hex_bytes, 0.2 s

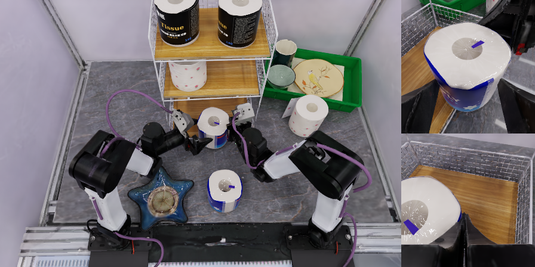R 70 852 534, -32 10 94, 95 2 32, 0. L -21 855 492, 86 7 50, 50 2 -87, 77. Camera 956, -3 87 49, 100 3 0

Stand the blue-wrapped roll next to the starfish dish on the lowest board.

7938C07B37C27E67FAFFF77F7847FD8987F87F4178
